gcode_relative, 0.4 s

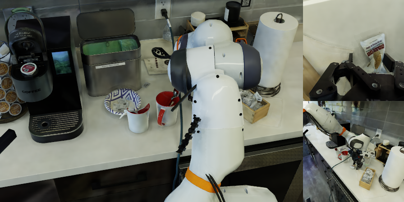R 614 -153 17, -20 8 -98, 17 98 5, 68. Camera -376 210 974, 74 -11 -66, -15 -99 0

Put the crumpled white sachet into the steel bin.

G91 G1 X-0.9 Y-9.2 Z3.2 A-1.5 B0.6 C-0.1 S59.6
